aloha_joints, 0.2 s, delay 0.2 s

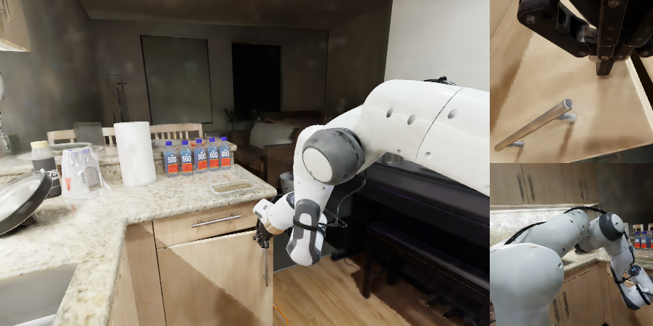R joints 11 71 -21 -90 -30 209 -29, 770 6 -181, 69 5 -72, 70 -28 66, 0. Camera 9 418 356, 87 -42 -25, -44 -90 -3
[0.184, 1.245, -0.360, -1.569, -0.530, 3.653, -0.506, 0.00]

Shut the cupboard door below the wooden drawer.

[0.214, 1.357, -0.415, -1.410, -0.464, 3.623, -0.552, 0.00]
